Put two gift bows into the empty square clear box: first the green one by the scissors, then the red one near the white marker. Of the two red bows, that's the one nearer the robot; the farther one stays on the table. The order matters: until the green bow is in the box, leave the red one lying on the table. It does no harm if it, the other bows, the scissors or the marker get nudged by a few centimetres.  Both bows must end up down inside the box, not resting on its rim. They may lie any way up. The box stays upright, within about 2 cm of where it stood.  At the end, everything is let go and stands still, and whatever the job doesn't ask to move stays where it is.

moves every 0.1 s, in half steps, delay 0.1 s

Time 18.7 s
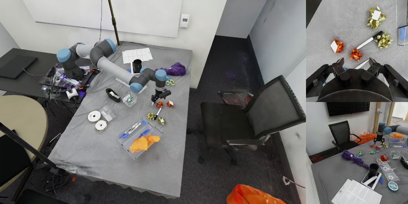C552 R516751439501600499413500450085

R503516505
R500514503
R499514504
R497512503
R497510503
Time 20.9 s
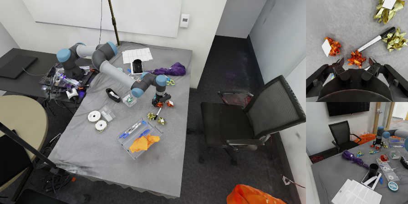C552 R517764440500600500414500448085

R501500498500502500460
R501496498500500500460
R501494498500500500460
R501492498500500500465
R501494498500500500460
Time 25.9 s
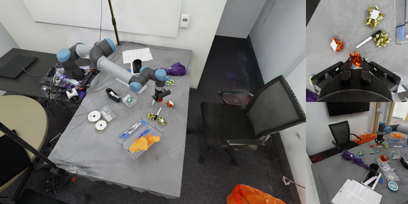C552 R514749439499600500413500451026

R391452481498532499490
R372448486498536499490
R353448494498538499490
R337450504498540499490
R325454515498540499490
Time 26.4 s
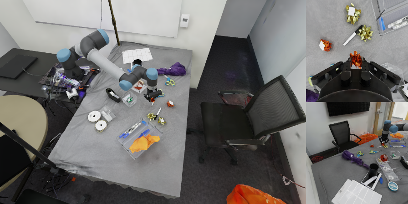C552 R497744437499600501406499466026

R318460527498540499490
R316468536498538499490
R323474544498536499490
R333480547498534499490
R353484548498530499490
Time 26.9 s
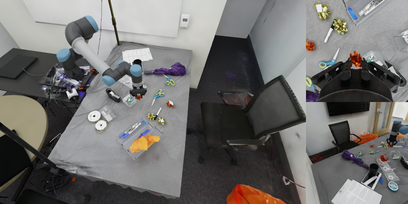C552 R471740441499600501401499486026

R378488542498524499490
R408490534498518499490
R441492522498510499490
R466492513498506499490
R482492506
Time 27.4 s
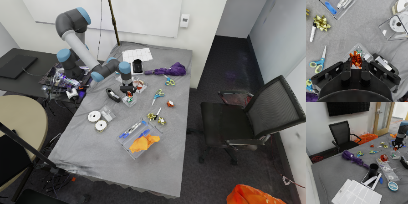C552 R454739446499600500400499497026

R492492504
R496492502
R497492500
R500492500
R500494500
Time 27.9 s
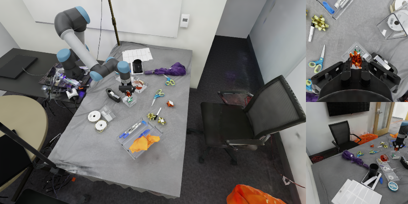C552 R452739447500600500400500498026

R500496500
hold
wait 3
R501514498
R501526498500502500490
R501538498500504500490
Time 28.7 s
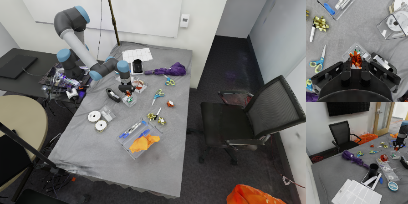C552 R452738447500600500400500498026

R500536500
R500542500
R500546500
R500550500
R497554500
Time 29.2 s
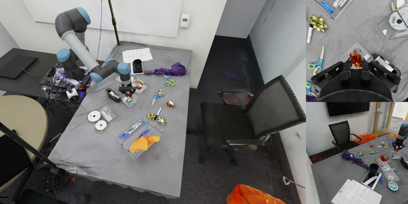C552 R453743447501600499400501500026

R497556500
R497556500
R497550500502500501514
R497542500502500501510
R497534500502500501517
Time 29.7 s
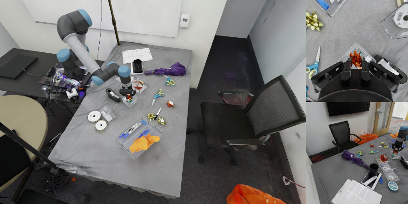C552 R452749447501600499400501500026

R499528502502500501517
R499522502502500501526
R499518502502500501521
R499514502502500501515
R499512502502500501514
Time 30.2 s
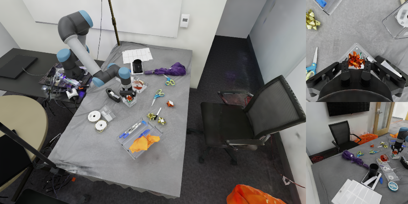C552 R452752446500600499400500500049

R499508502
R500506500
hold
hold
hold
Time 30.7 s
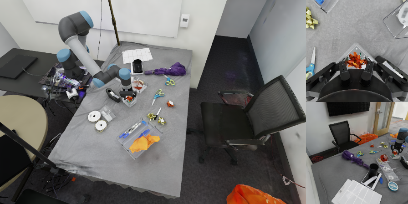C552 R452754447500600500400500500057

R501496498
R501496498
R501496498
R500486500
R500476500
R500464500500500500510
R501456498498500499510
R501450498498500499521
R501448498498500499521
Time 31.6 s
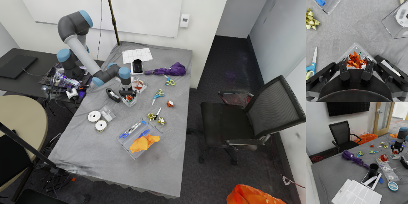C552 R452751447499600500400499500062

R501446498498500499519
R500446500500500500518
R500446500500500500507
R500452500500500500507
R501458498
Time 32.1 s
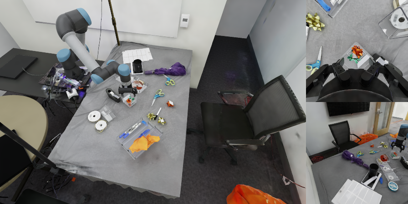C552 R452744447499600500400499500085

R501466498
R501472498
R501480498
R500484500
R500488500
